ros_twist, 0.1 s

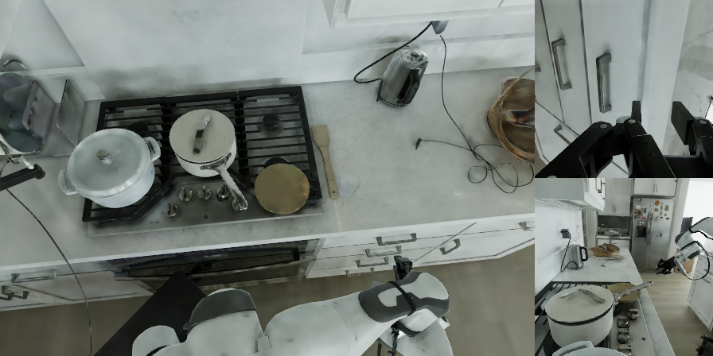R 619 -278 42, 66 41 -64, 45 47 76, 32. Camera 195 -135 1050, 35 29 -89, 64 -77 0

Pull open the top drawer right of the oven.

twist: {linear: {x: 0.011, y: -0.036, z: -0.072}, angular: {x: 0.08, y: -0.07, z: -0.03}}
gripper: {position: 0.032}
